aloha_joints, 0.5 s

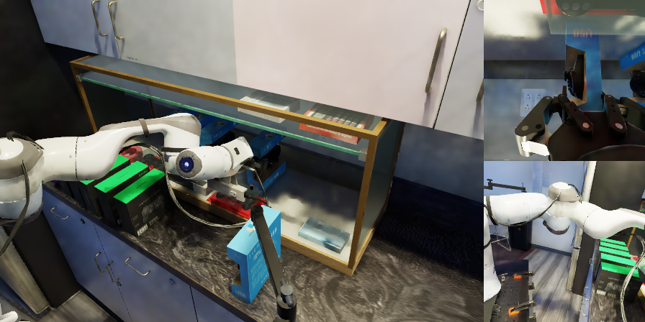R joints 18 80 -76 -90 143 143 -79, 696 -508 163, 75 -47 -46, 53 85 0, 55. Camera -252 -552 793, 83 8 -56, 6 -100 -6
[0.306, 1.388, -1.319, -1.564, 2.497, 2.498, -1.380, 0.62]

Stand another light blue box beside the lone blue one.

[0.429, 1.314, -1.393, -1.750, 2.630, 2.466, -1.507, 0.17]
